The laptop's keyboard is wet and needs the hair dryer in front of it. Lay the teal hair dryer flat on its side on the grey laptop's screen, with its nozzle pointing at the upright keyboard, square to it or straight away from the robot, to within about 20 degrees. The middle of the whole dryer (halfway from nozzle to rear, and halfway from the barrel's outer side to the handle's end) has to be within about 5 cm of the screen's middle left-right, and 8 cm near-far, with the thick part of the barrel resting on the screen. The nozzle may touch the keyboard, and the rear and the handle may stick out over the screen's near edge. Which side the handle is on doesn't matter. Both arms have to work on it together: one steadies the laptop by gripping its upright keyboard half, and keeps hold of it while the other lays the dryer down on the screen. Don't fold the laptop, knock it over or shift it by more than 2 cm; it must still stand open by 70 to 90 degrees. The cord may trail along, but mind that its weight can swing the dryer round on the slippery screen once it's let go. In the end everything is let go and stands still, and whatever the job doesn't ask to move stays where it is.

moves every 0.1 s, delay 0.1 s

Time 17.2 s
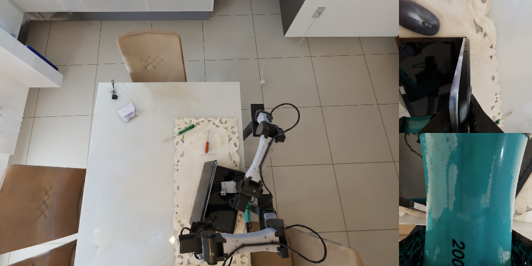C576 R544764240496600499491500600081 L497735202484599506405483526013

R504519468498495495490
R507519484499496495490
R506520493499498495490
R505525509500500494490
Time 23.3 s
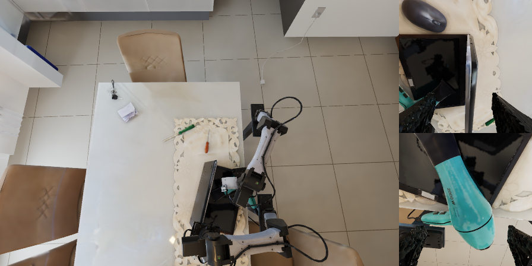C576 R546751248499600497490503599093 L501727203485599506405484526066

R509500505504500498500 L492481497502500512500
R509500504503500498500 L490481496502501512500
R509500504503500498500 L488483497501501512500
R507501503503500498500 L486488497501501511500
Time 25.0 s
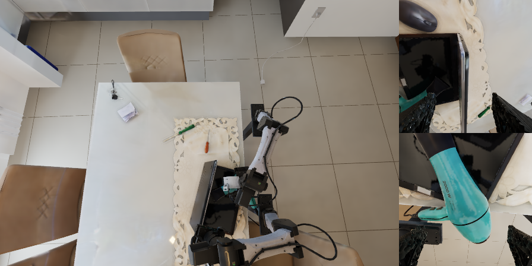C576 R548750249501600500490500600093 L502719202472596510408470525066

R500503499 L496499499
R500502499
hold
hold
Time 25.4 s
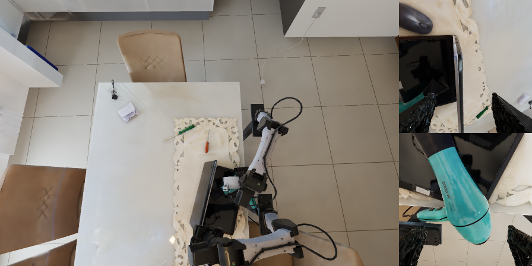C576 R548750249501600501490499599093 L500719202470595509409468526066

hold
R500501499500497501500 L501502500
R500502498500495501500 L501504500500499498500
R499506496502489502500 L500509500500499497500
R498509494503483502500 L499513501499499496500
R497512492504477503500 L498519501499499494500
R496513492505473504500 L496522501499499494500
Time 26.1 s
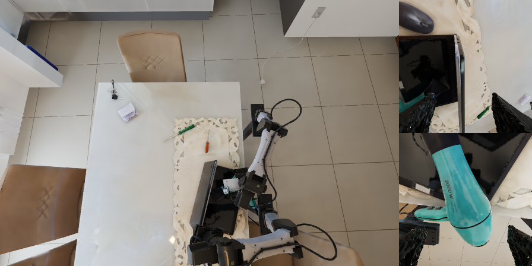C576 R548752248502600502481498598093 L500720202471595510408470526066

R495516494504474505500 L495525502498499493500
R494520495504475506500 L494528501498499492500
R493528498503482505500 L493529501497499492494
R491538499502488505500 L492531500497499491494
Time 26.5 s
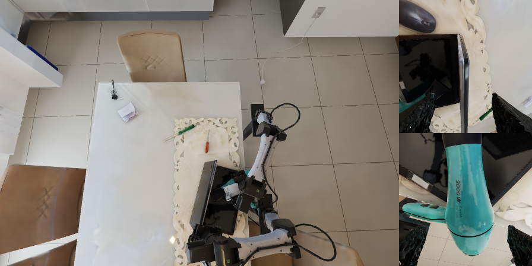C576 R549758246500600506458494591093 L500725202475596510407474526063

R491543499501493504500 L493529500497498491495
R490538496499496504500 L494526500496498492500
R489531494497497505500 L496522500496498493500
R489526494497498505500 L497519500497498494500
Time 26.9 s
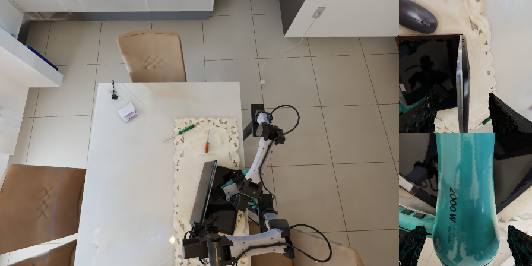C576 R549769247500600509454492588093 L499730203480598509406478527059

R489523496497498505500 L497517499497498494500
R490519496498498504500 L498517499497498494500
R491514497498498504500 L499516499497498494483
R492509498499499504500 L499514499497498495483
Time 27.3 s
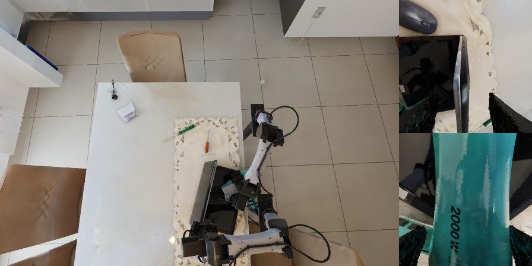C576 R548773247499600508453493588093 L498731202480598508406479527055

R493507499499499504500 L499513500498498495491
R493507499499499503500 L500513500498498495500
R493507499499499503500 L500512500498498495500
R493506500499499503500 L501507499499498497500
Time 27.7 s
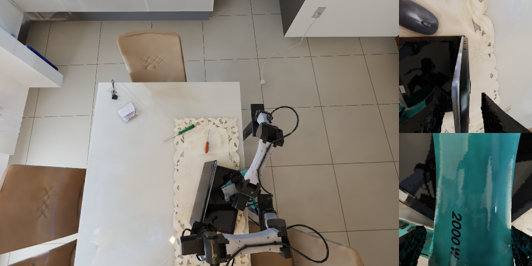C576 R548774246498600508453493588093 L498734203483598507405481527042

R494505500500499503500 L501502499499499499485
R495502500 L501500499500499500485
R496500500 L501500500500500500493
R498500501
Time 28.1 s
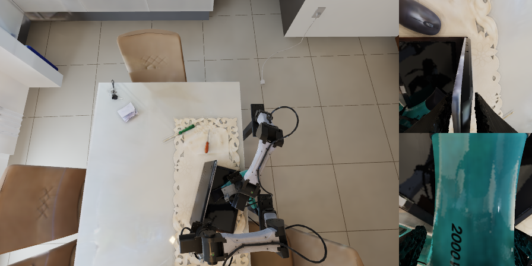C576 R547775246496600507453492588093 L498735202485599506405484525028

hold
hold
R500500501500500500460 L500498500500500500472
R500500501500500499460 L500498500500500500472
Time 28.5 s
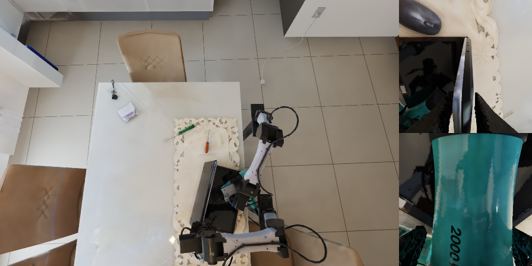C576 R546775246494600507452491587080 L497735202484599506405483526013

R501501500500500499460 L501498500500500500487
R502500500500500499460 L501498500500500500487
R502501500500500499460 L501498500500500500487
R501500500499501498490
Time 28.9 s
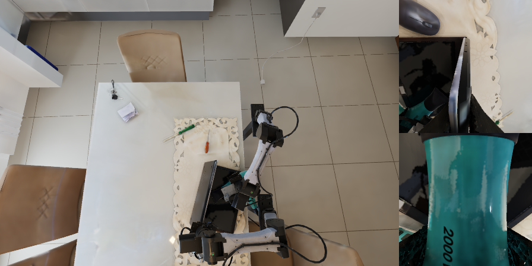C576 R546775246495600507452491588080 L497735202484599506405483526014

R501499500498501498490
R501497500496503497490
R500495501494505496490
R499494501491508495490
R499492501490510495490
R500491500489513495490
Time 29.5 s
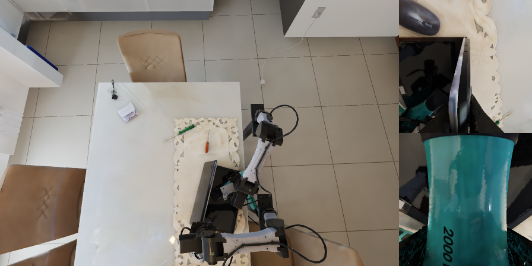C576 R546775247499600503456497590080 L497735202484599506405483526014

R500490500489514496490
R501489499489515496490
R502489497489515496490
R502489496490515496490
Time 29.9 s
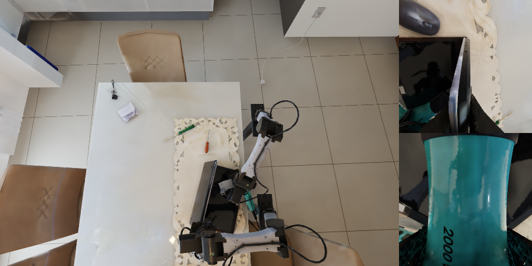C576 R545775248501600497465503594080 L497735202484599506405483526014

R503488495489514496490
R503488494490512497490
R504488494491510497490
R504488492492507498490
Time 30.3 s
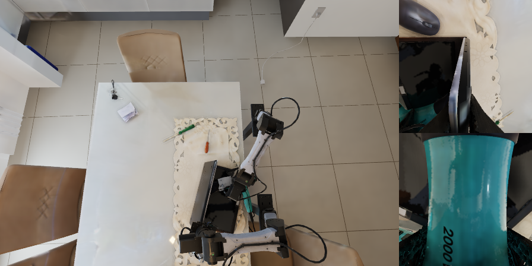C576 R545775250503600492475508596080 L497735202484599506405483526014

R504488492493505498490
R504488492493504498490
R504488492494504498490
R504488492494503499490
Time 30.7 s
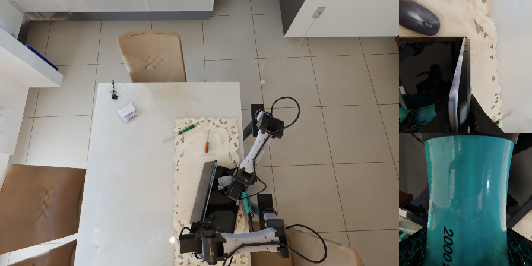C576 R545775250503600492478509597080 L497735202484599506405483526014

R504488492494501499490
R503489492494500499490
R501489493495500500490
R500489493496499501490
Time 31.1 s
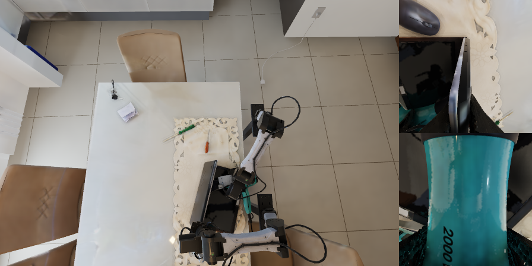C576 R546776250505599490481511598080 L497735202484599506405483526014

R499489494497499501490
R497489495497499502490
R497489495497499502490
R497490496497499502490
